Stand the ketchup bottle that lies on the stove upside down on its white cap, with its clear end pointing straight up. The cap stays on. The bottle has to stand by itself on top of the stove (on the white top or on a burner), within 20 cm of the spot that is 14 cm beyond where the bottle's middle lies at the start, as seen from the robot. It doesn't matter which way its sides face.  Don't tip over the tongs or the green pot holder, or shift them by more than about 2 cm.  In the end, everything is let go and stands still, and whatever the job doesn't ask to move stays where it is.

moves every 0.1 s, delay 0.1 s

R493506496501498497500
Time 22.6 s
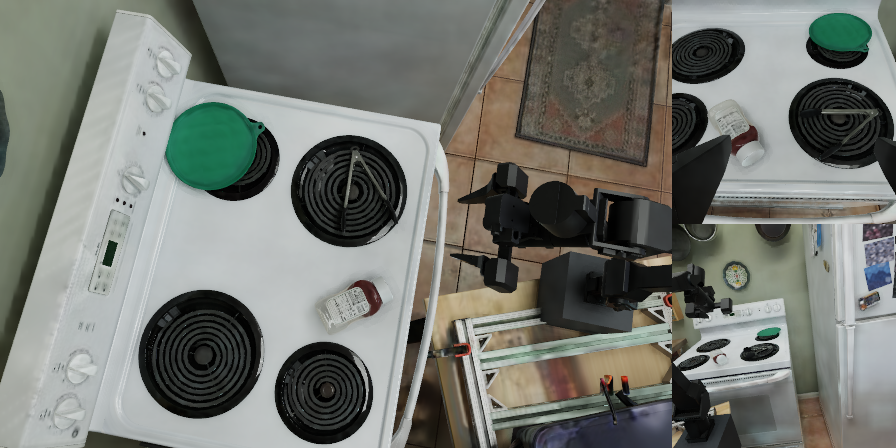C577 R547715298425564513518501598086

R487512492502496494500
R474524484503492488500
R465532479504489484500
R458540474505486482500
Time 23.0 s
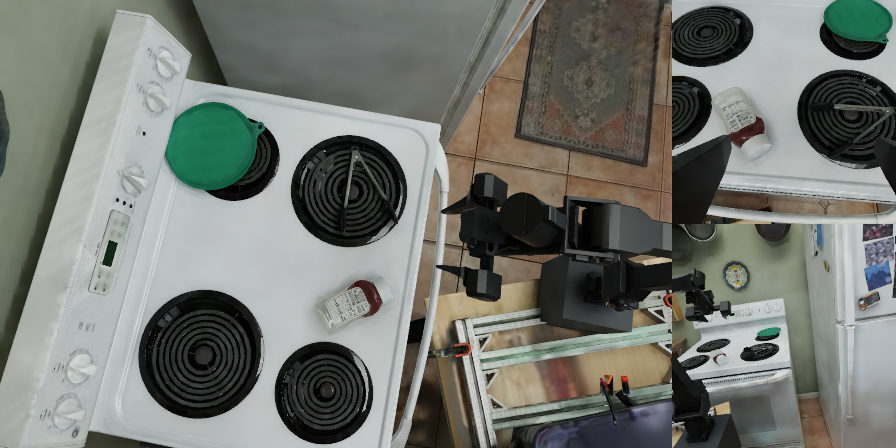C577 R537724292434575507507497600086

R457543474505485481500
R458545475504484481500
R460547476503484481500
R462549477503484481500
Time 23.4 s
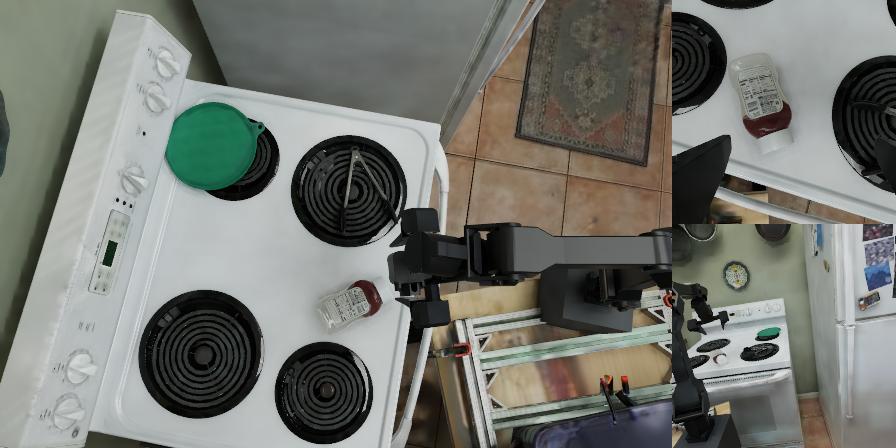C577 R521743282455589500484492598086

R465550479502483481500
R472548484501485483500
R479545488501486486500
R488534493500490490500
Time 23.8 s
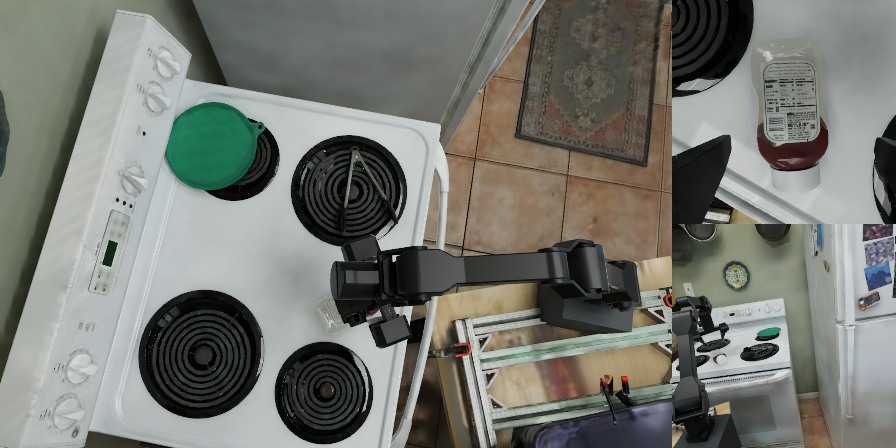C577 R510763275478598495462496592086

R493522496500494493500
R497510499500497497500
R499502500
hold
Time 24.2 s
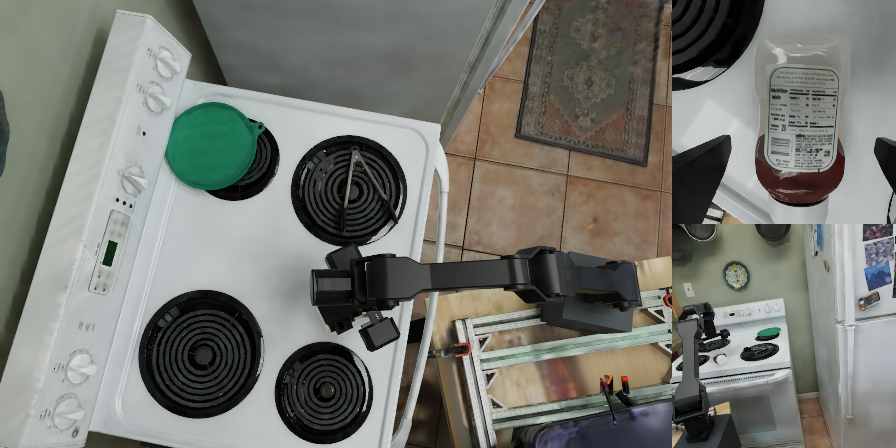C577 R508769273485599494456499590086

hold
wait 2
R498507499500500499500
R497516499500501498500
R496525499500501497500
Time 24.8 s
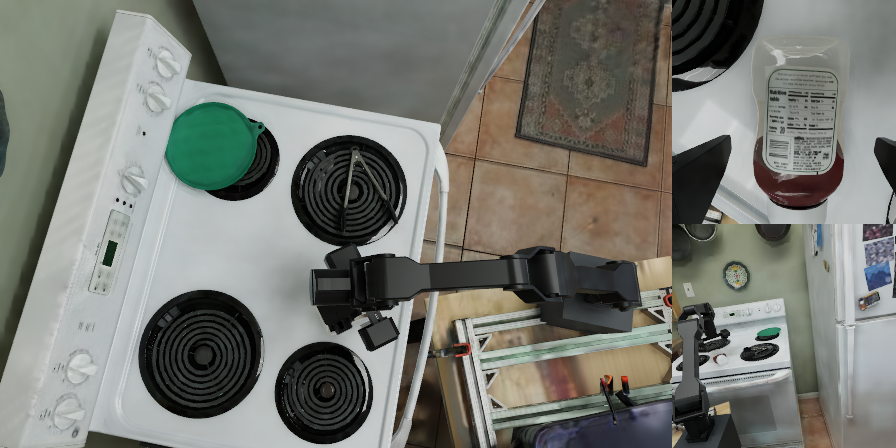C577 R508771274486599494456499590086

R495531499501501497500
R496528498501500497500
R498522498500500497500
R499511500500500498460
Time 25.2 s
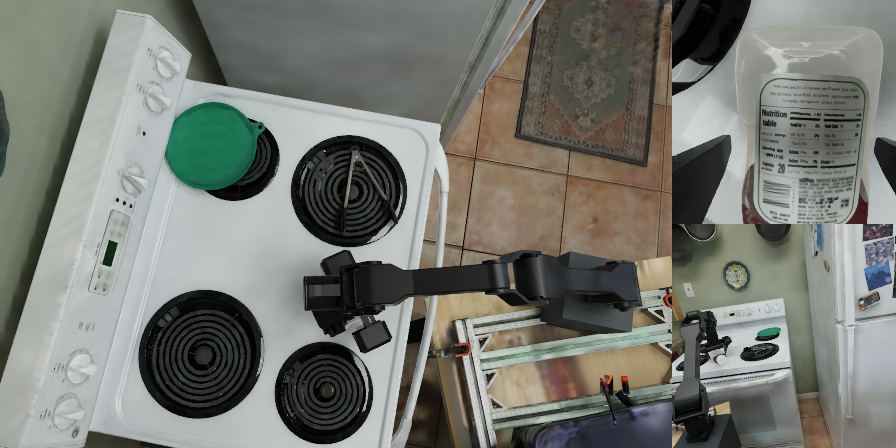C577 R507782273490599494456501590086

R499504500500500500460
R499500499500500500460
R500501500500500500460
R500500500500500500460
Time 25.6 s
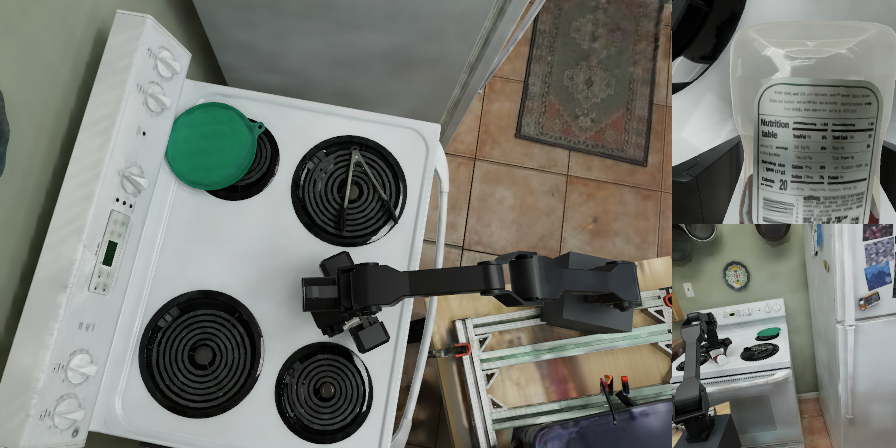C577 R507783273491599494456501590068

R501501500500500500460
hold
hold
hold
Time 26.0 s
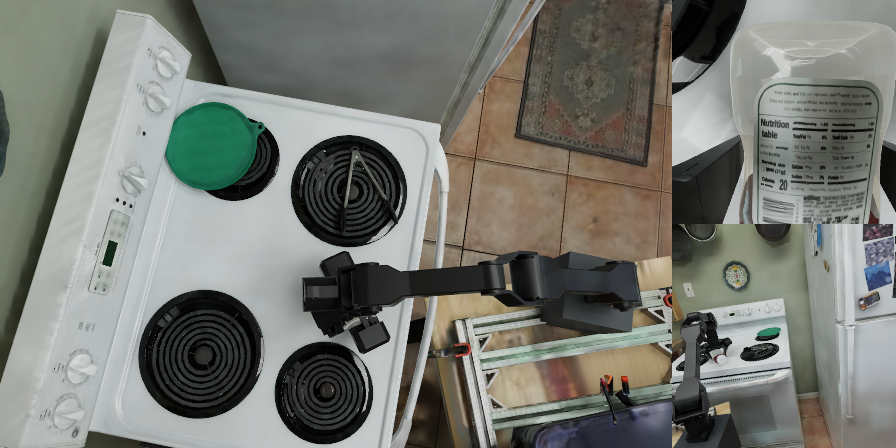C577 R507783273490599494456501590068

hold
R499493500500501503490
R498486500500501506490
R495474500499503513490
R492465499498505518490
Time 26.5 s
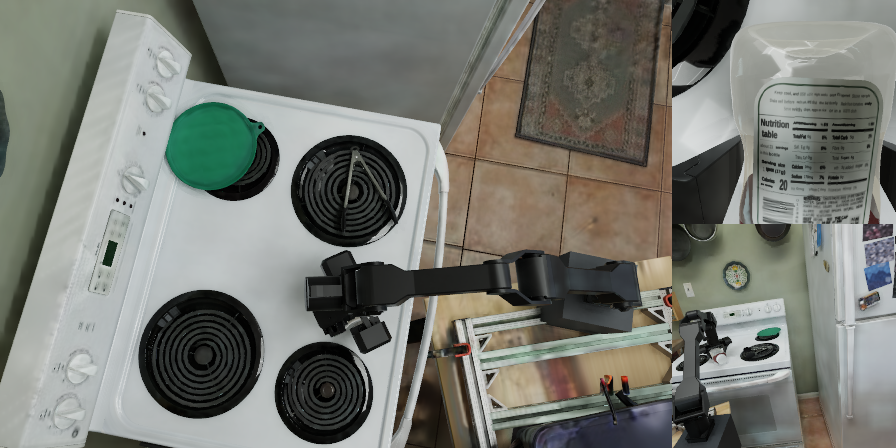C577 R506779273483598494458498591068

R491465499497506524490
R490468499497507527490
R490473500496507529490
R490475499495507529490
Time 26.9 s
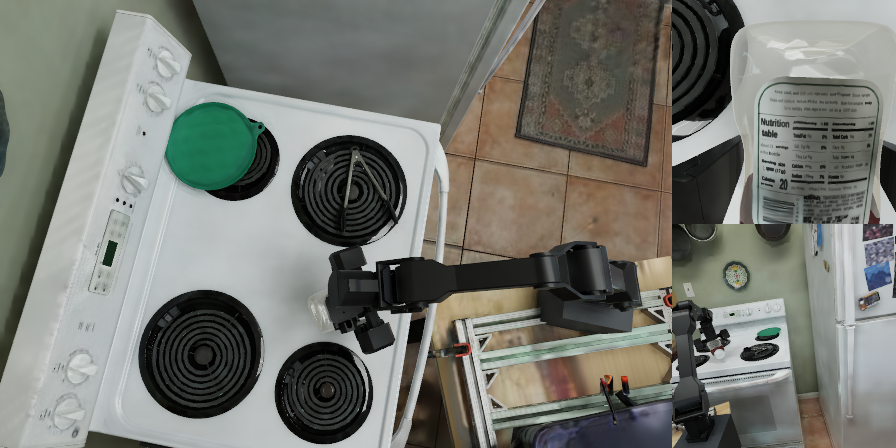C577 R502766272449586493469490595068

R490480499495506529490
R490482499494505530490
R490486499493505530490
R491489499493505530490
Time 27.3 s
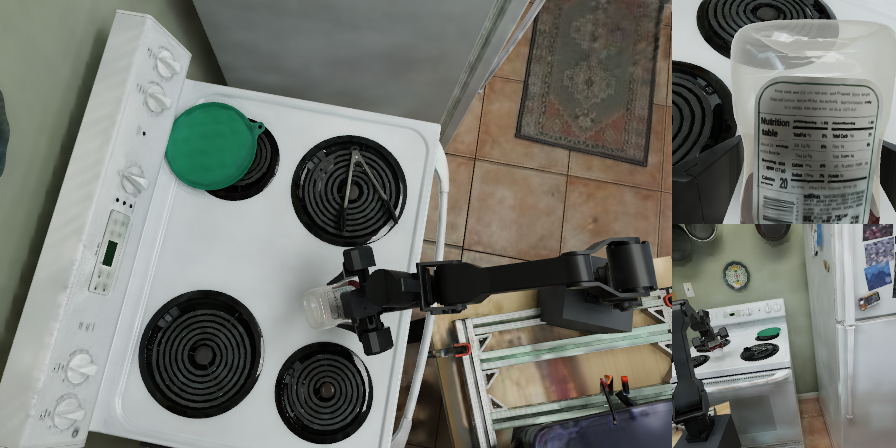C577 R497761272419558492481488597068

R492492499493504529490
R492495499493503529490
R492499500492502528490
R493501500492501527490
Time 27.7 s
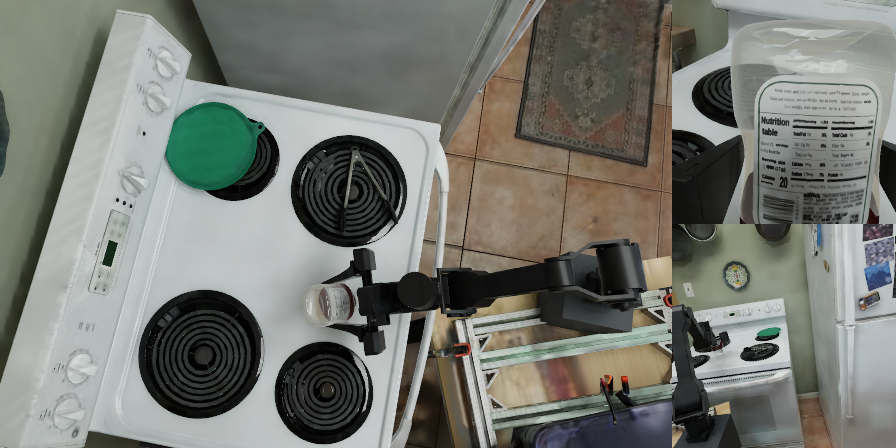C577 R493760271403522492490493599068

R495502500494501524490
R496503499495500521490
R497502499496500514490
R497499500497500509490
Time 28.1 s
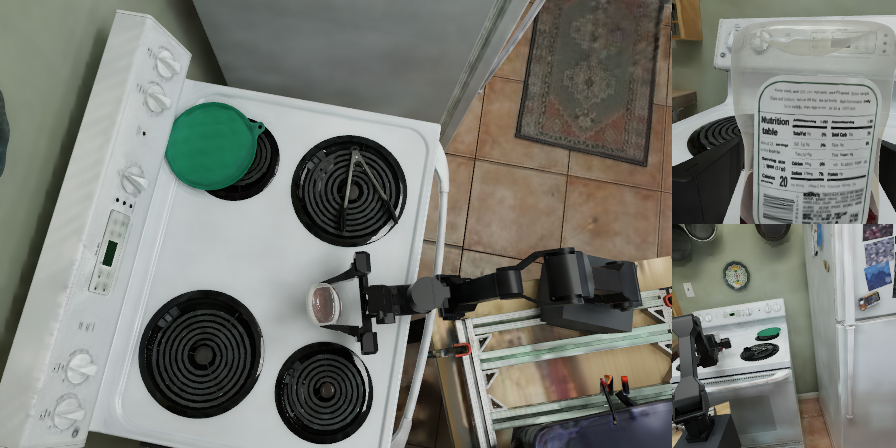C577 R491762271400494492492498600068

R498498499499500504490
R499497499
R500497500
R500497500
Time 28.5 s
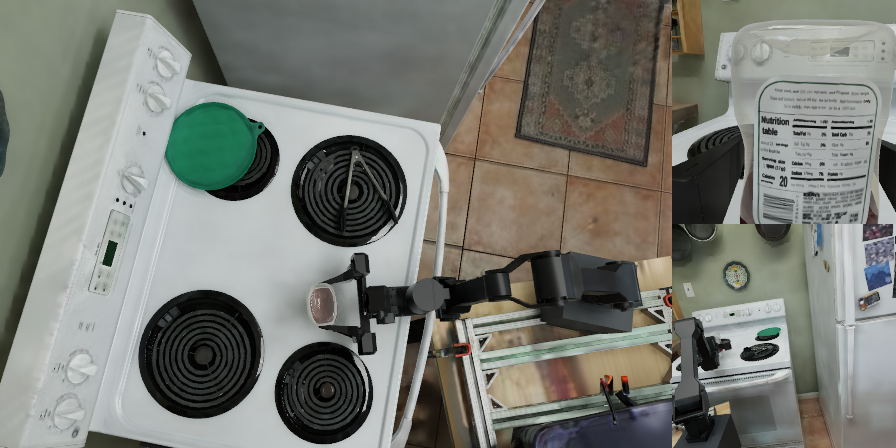C577 R491762271401491492492499600068

R500497500
R500498500
hold
hold
hold
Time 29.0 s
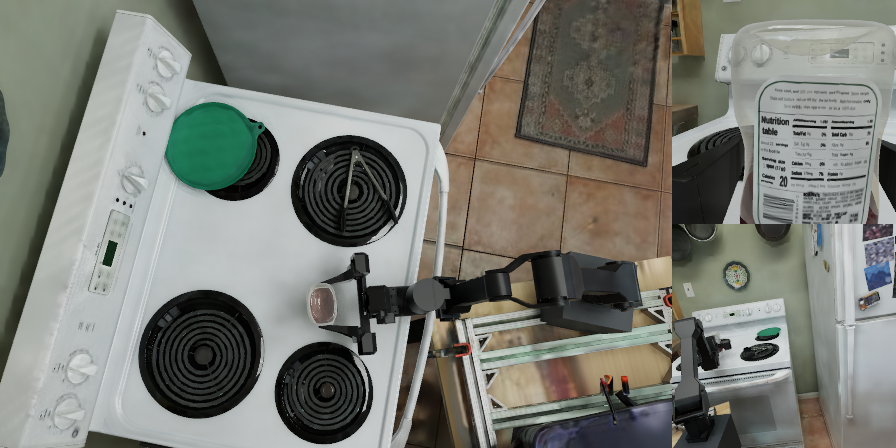C577 R491762271401490492492499600068

hold
R500505500
R500511500
R500512500
R500510500
R500507500
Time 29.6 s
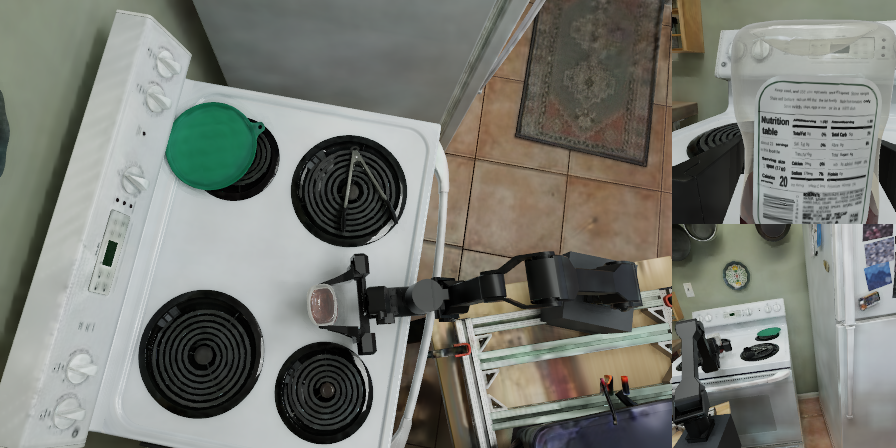C577 R491765271401490492492499600068

R500505501500500499490
R500503500
R500502500
R500502500
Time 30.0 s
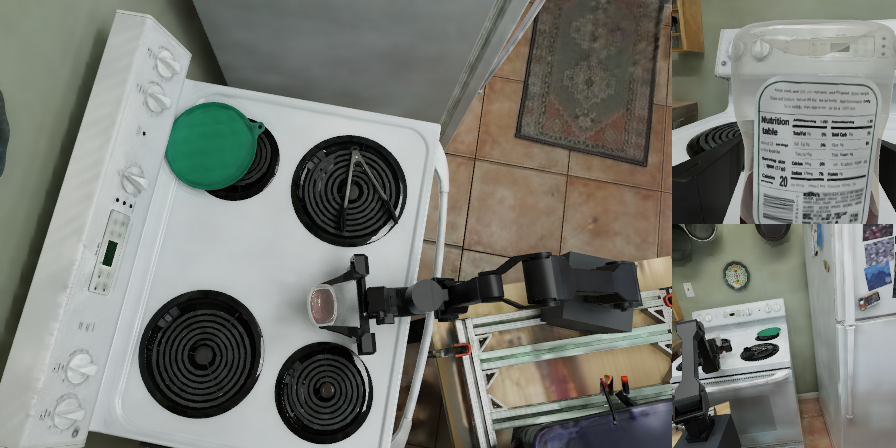C577 R491766271401490492492499600068

R500502500
R500502500
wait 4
R501501500500500500519
R501501500500500499519
R505501500500500498518
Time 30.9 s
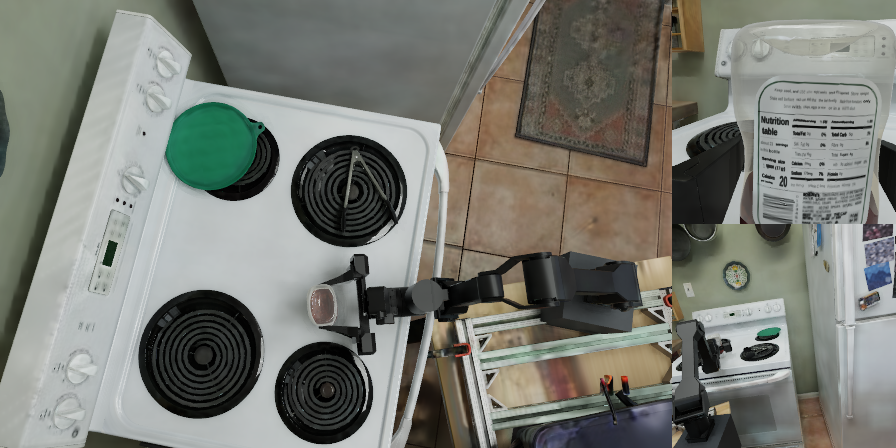C577 R491766271401491492492499600085

R508499501500500497500
R514495501500500494500
R519494501500500491500
R530488502501500487500
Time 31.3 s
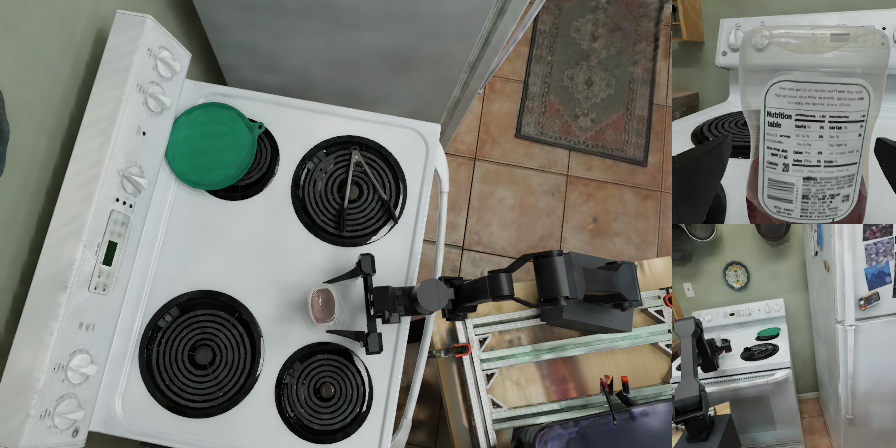C577 R496765271400500492492499600085

R539483503501500484500
R542476502501500483500
R541472502501500483500
R530475501501500487500
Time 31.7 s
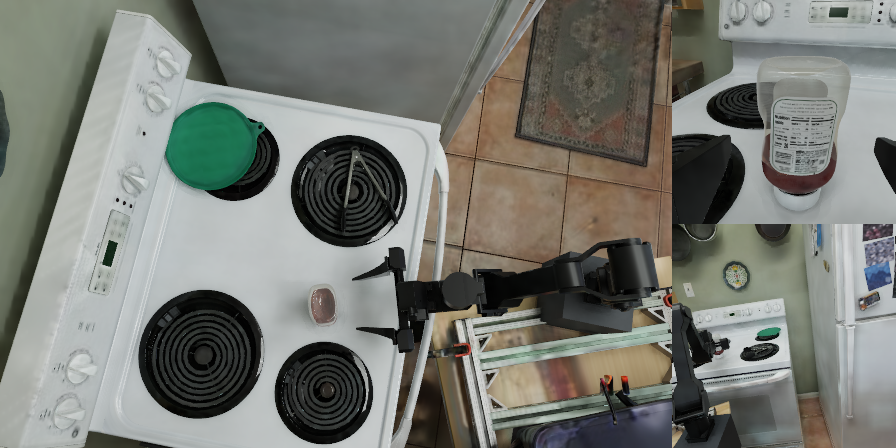C577 R512756272403522492492500600085

R519481502500500491500
R508489501500500496500
R503495500
hold
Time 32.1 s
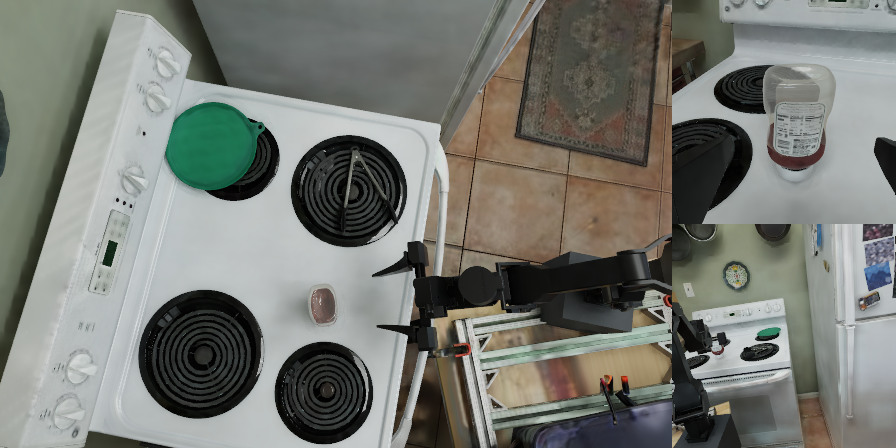C577 R517752273405531493492500600085

hold
hold
hold
hold
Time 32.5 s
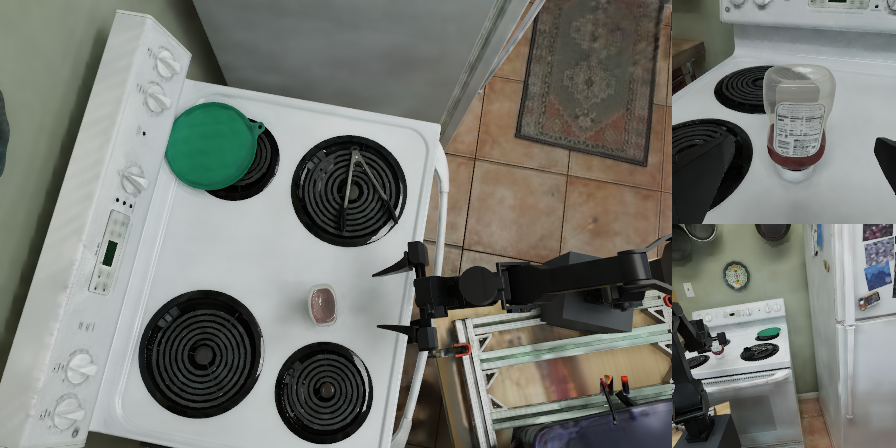C577 R517751273405531493492500600085

hold
hold
hold
hold
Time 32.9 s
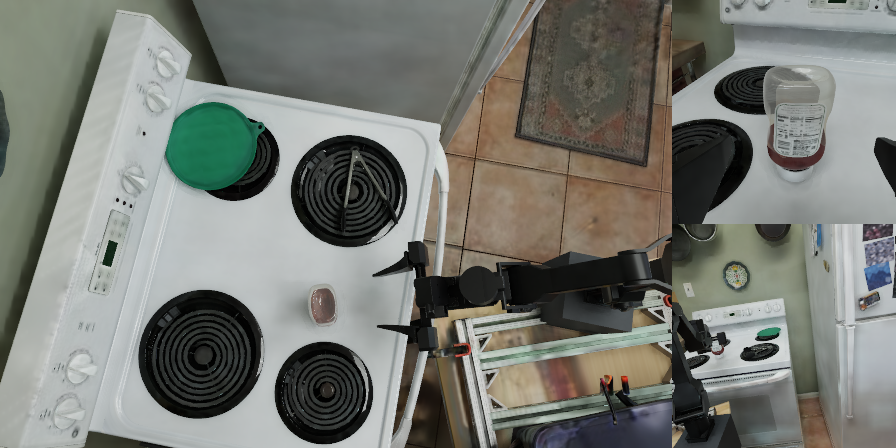C577 R517751273405530493492500600085

hold
hold
hold
hold
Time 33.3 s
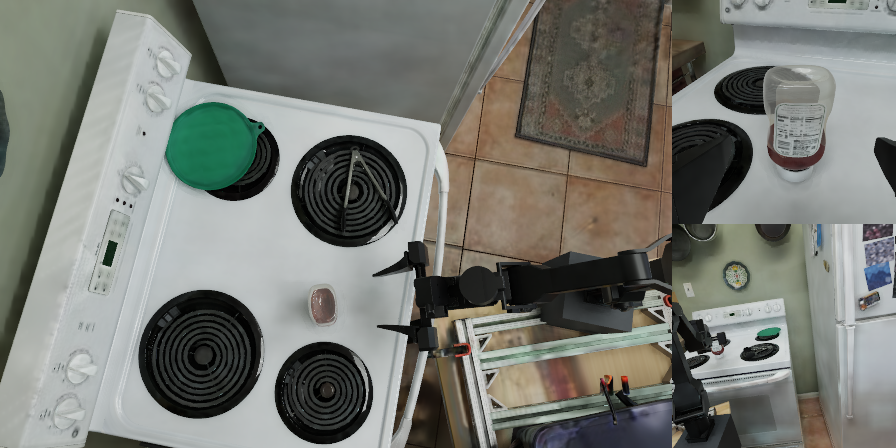C577 R517751273405530493492500600085

done
